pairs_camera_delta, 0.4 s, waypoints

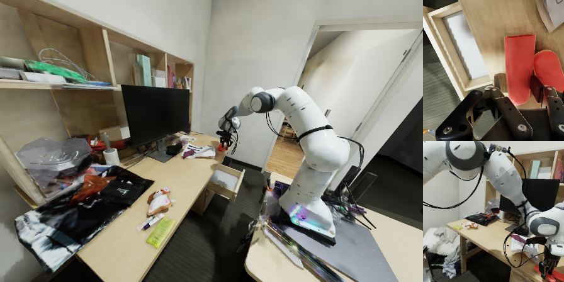R 133 66 1167, -12 90 41, -73 -36 59, 48. Camera 554, 12 -90 -42

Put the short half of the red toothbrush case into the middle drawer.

position x=+1 y=+8 z=+5 rotation rx=-0.1 ry=+0.4 rz=-0.1 grip=-1
